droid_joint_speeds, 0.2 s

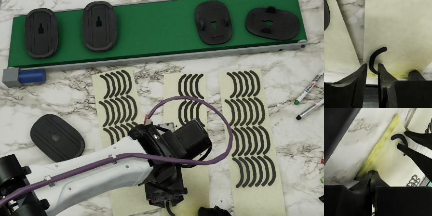R joints 82 84 25 9 9 -67, 107 -1 15, 26 62 -74, 49 58 65, 0. L joints -54 98 58 -49 0 -63, 138 72 20, 1 -1 -100, 16 -99 1, 18. Camera 4 0 852, 38 10 -92, 4 -99 -9

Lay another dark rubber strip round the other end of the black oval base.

[0.00, 0.00, 0.00, 0.00, 0.00, 0.00, 1.00, 0.01, 0.07, -0.01, 0.00, 0.00, -0.01, 0.78]
